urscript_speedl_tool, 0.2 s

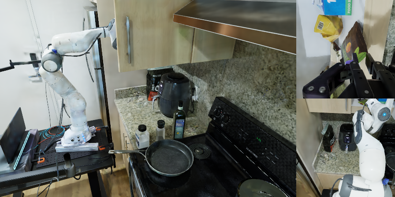R 103 237 1232, 90 28 33, -26 96 -9, 21. Camera 920, 0 47 88, 100 0 0

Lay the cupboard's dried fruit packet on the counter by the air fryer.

speedl(in_tool([0.000, 0.032, 0.018, 0.12, 0.00, 0.00]), a=5)
rq_move(168)
